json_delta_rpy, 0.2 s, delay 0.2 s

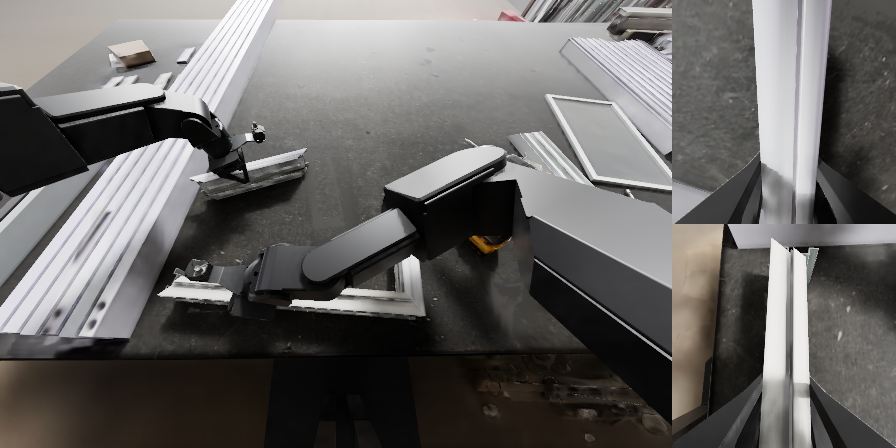R 308 197 59, 3 59 -80, 100 -7 -2, 37. L 606 261 63, 7 -18 -98, -94 -35 -1, 36. Base. Camera 218 23 481, 50 0 -87, -1 -100 0

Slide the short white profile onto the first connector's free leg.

{"right": {"grip": 0.28}, "left": {"position": {"x": -21.4, "y": 16.2, "z": -1.7}, "rotation": {"roll": 0.1, "pitch": -0.2, "yaw": 13.0}, "grip": 0.26}}
